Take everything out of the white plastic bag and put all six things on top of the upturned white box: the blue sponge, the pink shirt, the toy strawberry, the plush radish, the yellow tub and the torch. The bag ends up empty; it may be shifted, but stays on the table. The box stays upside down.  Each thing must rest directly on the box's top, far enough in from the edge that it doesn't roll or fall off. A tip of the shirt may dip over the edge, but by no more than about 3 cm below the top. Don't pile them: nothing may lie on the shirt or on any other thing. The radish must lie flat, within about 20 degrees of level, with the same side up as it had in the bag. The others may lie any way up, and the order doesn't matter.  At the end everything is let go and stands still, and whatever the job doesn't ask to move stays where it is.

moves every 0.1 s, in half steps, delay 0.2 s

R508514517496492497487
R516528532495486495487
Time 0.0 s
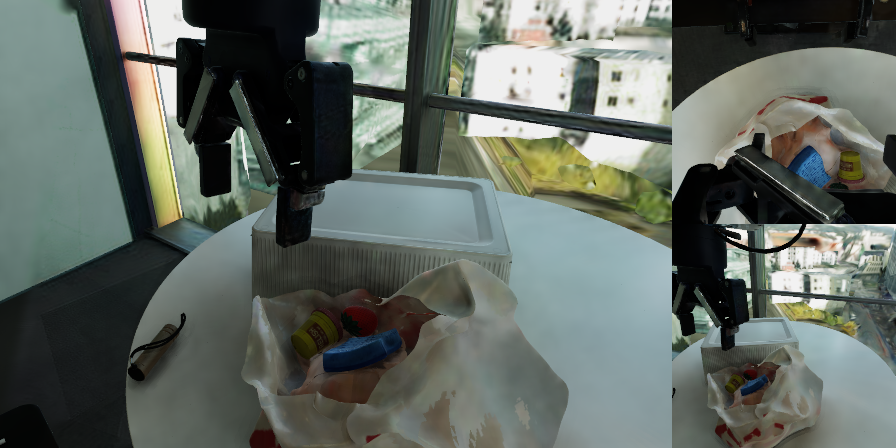C528 R486538316493600494434500575084e408443241

R532554563489472490490
R547574587484462488500
R556590607478454485500
R564596620476450485500
R568600624476448487500
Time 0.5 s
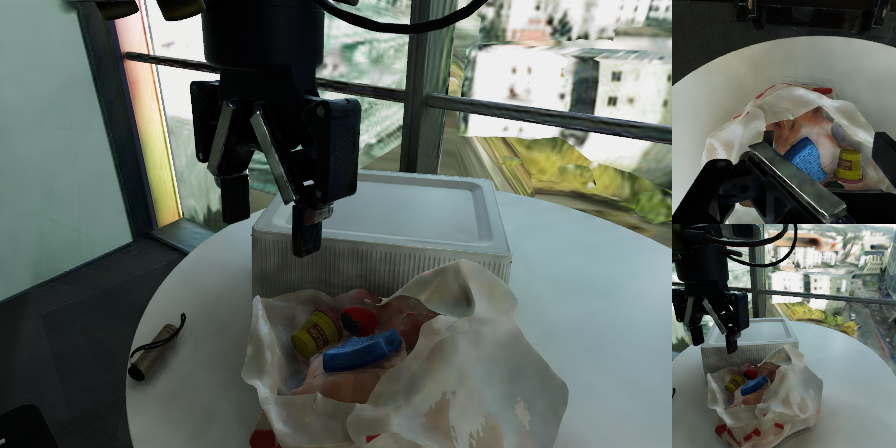C528 R490547325501599488424509564072e415441249

R570600625476446487500
R570604608478448487500
R566606590480450487500
R557594558483460490500
R546582535487468490500
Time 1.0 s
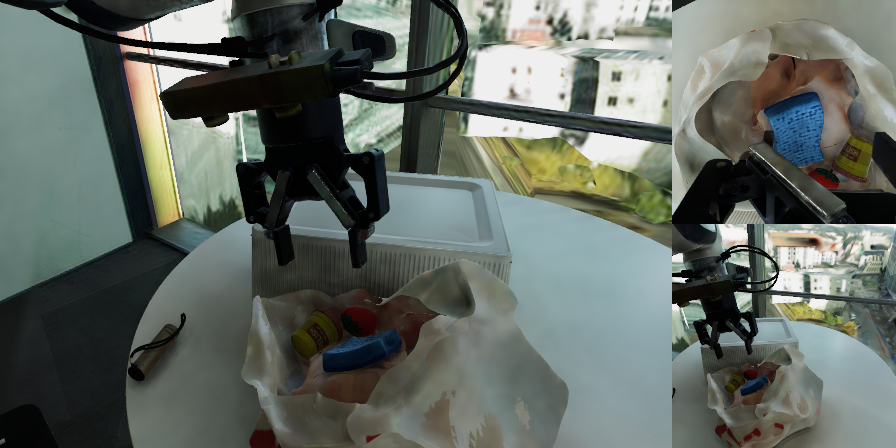C528 R501569344519595475408526530072e434442272

R531548522493480493500
R522520517497490495500
R516498514
R516490514
R514488512
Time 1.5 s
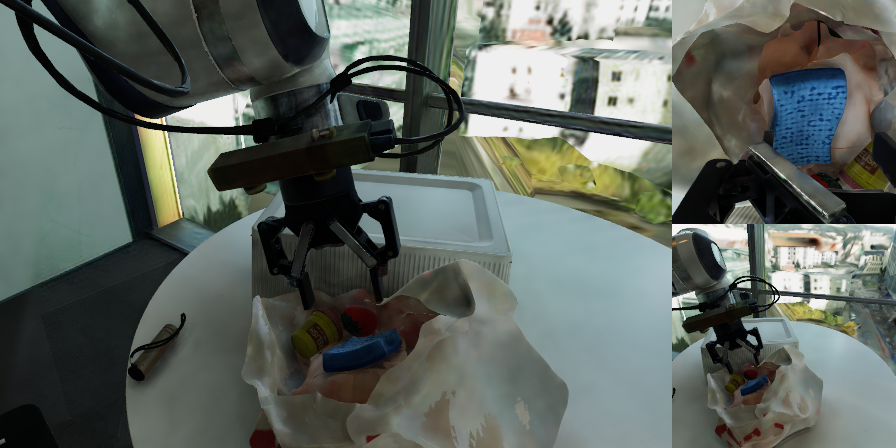C528 R504578346523593473406528519072e442445281

R513490510
R509494507
R506496503
hold
hold
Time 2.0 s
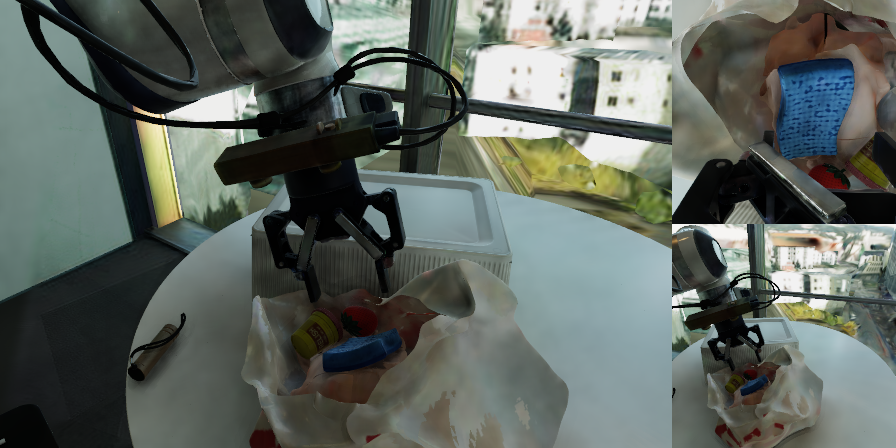C528 R505577348525593474406530518072e443445281

hold
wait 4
R505518493498500498500
R510536487
R513560480496500497500
R517576478
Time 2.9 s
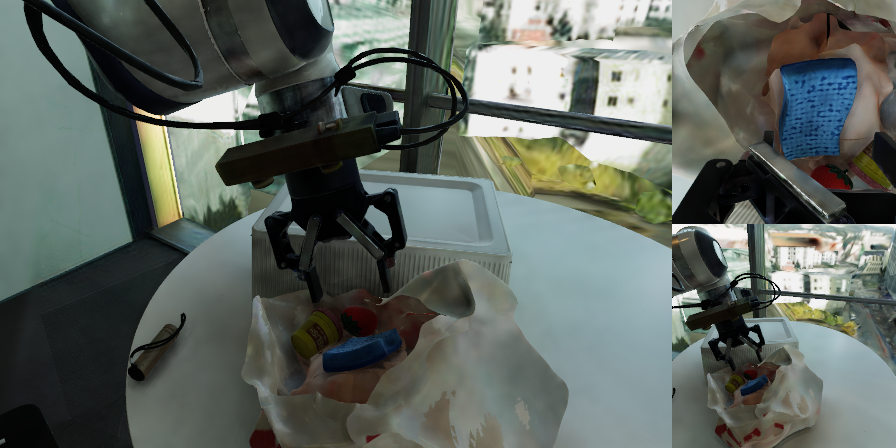C528 R506578347526593472407531518072e444446282

R515574482
R512566486504500501500
R510554489
R507544491
R505530495
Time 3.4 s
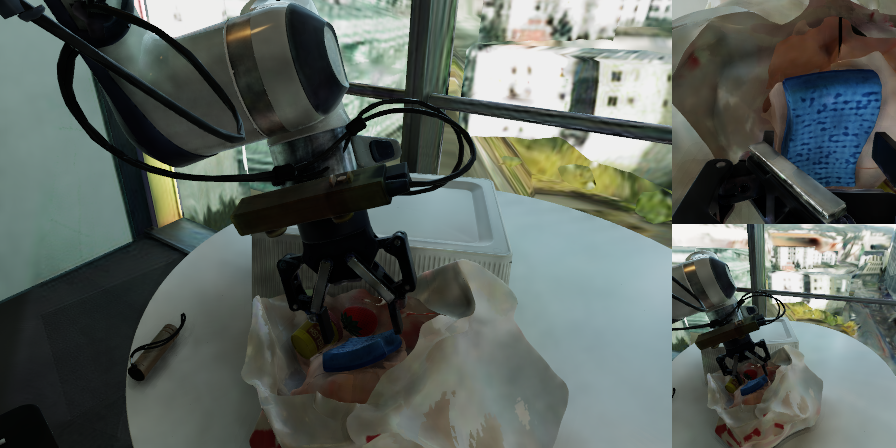C528 R509590343526591469407533518072e449449287

R500520498
R498512500506500501463
R498512500506500501463
R498512500504498501465
R498514498504498501475
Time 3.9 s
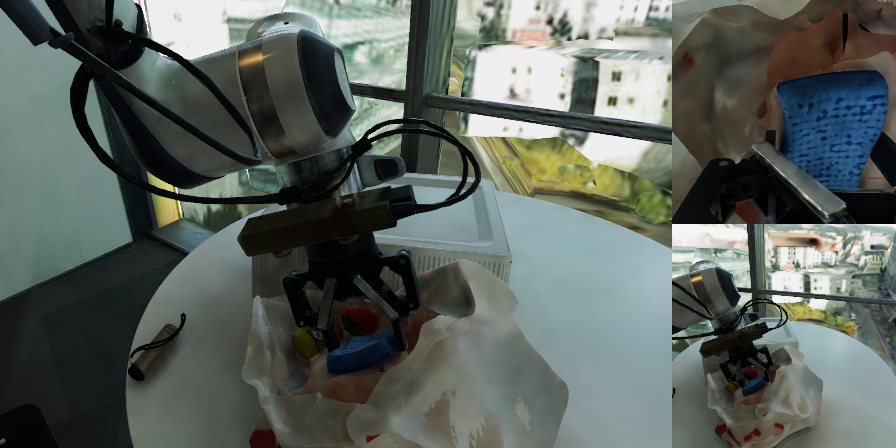C528 R510592342527591469407533518059e451450288

R497514495504500501478
R497514495504500501478
R492496499504500503478
R487480504
R478448515
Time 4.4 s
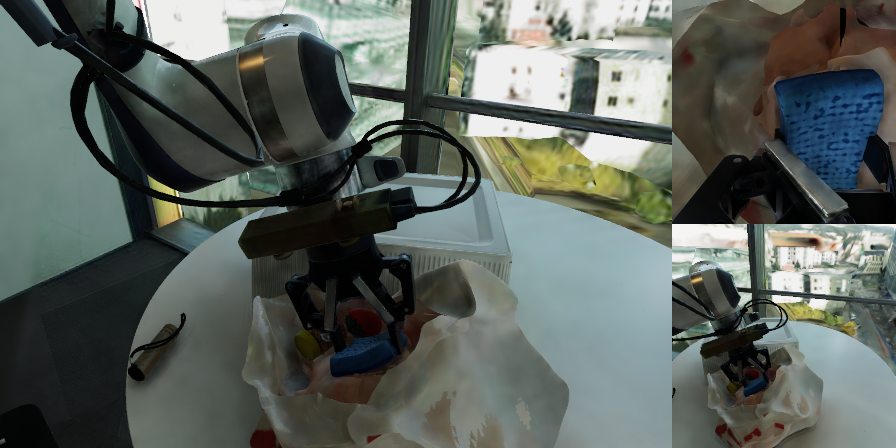C528 R511593342527592470407533518057e450449288

R468418524
R463386533
R463366537
R466362540
R470370540
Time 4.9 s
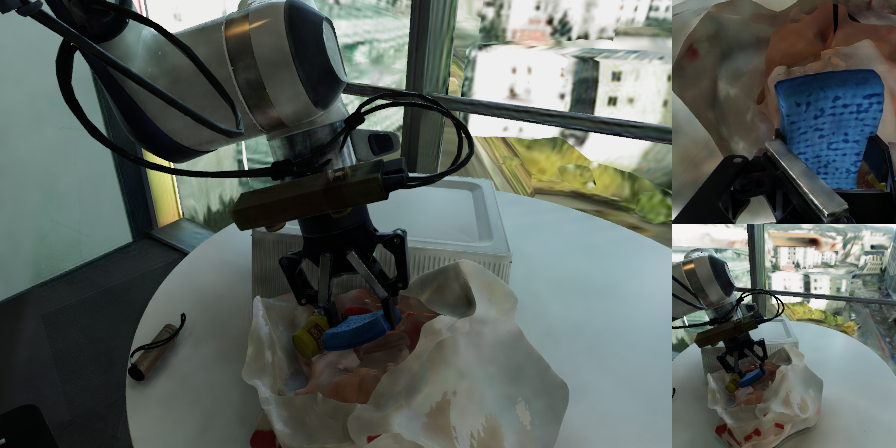C528 R508580348527592472408533519057e446447284

R475394533
R480418526497498506490
R482448514497498506490
R483470506497498506490
R482482502497498506490
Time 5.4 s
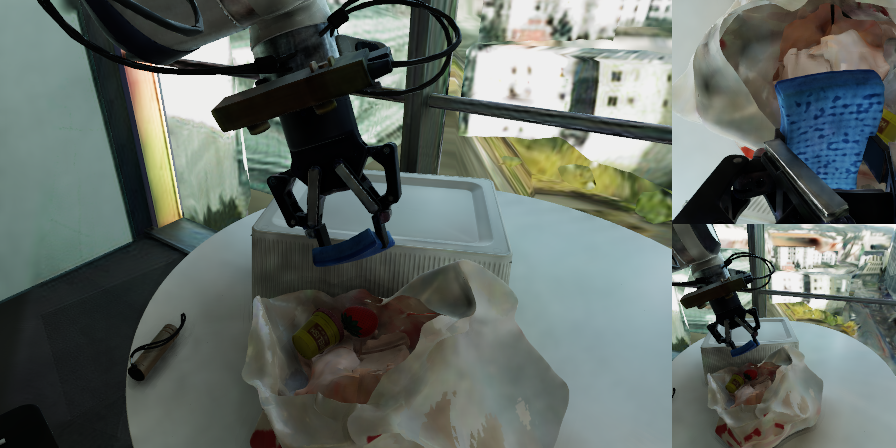C528 R507564354529592472408535519057e440444280

R480486499497498506490
R480486499497498506490
R480486499497498506490
R484486502497498506490
R490488501
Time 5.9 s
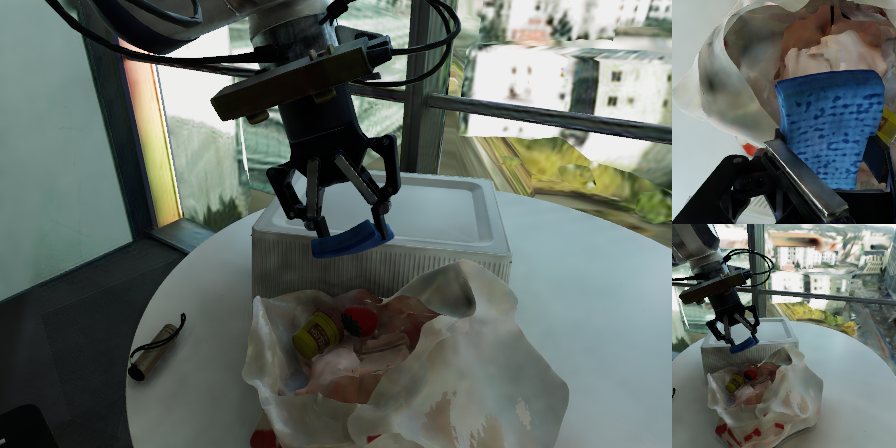C528 R506564354528592471408534519057e440444280

R496492499
hold
hold
hold
hold
